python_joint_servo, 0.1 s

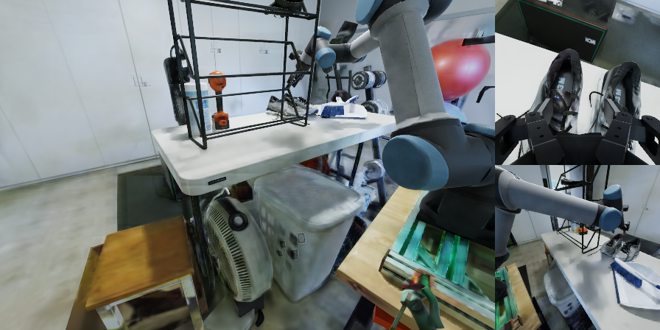R joints -217 -54 70 -138 -72 -41, 793 -340 168, 59 -6 -80, 11 -98 15, 62. Camera 52 653 260, 68 -59 -43, -67 -75 -2
arm.servo_j([-3.794, -0.949, 1.218, -2.406, -1.252, -0.718])
arm.gripper.move(0.062)

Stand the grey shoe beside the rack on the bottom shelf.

arm.servo_j([-3.801, -0.919, 1.215, -2.453, -1.214, -0.728])
arm.gripper.move(0.028)
